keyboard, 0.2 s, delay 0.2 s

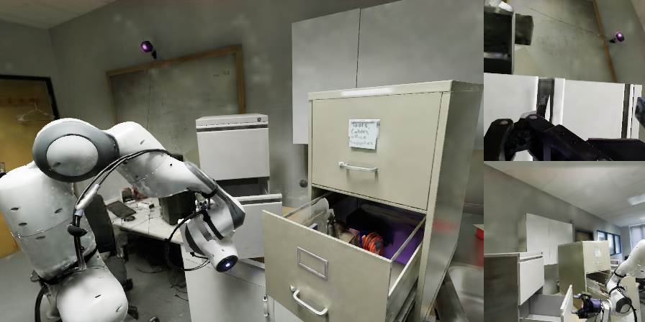R -196 378 892, -37 -18 91, -4 -98 -20, 88. Camera 744, -1 23 97, 100 6 0

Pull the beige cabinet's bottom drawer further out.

> w1
